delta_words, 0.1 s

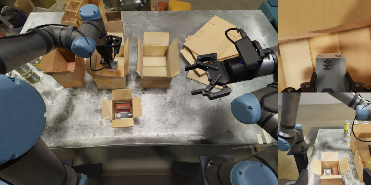R 160 401 232, -94 34 -7, -7 0 100, 87. L -158 657 490, 9 100 -2, -14 -1 -99, 45. Camera 749, 0 90 43, 100 -1 0

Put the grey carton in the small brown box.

R right 0 tipaway 0 open 1 L left 3 up 65 away 1 tipaway 0 close 13
